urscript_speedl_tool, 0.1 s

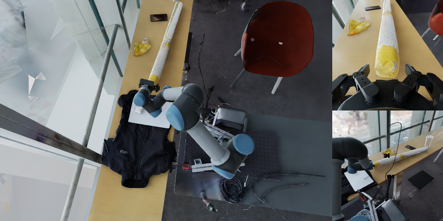R -107 1427 721, 21 65 73, 96 -1 -27, 85. Camera 1513, 0 94 34, 100 0 0

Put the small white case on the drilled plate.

speedl(in_tool([-0.070, -0.031, -0.167, 0.00, -0.62, 0.02]), a=5)
rq_move(0)
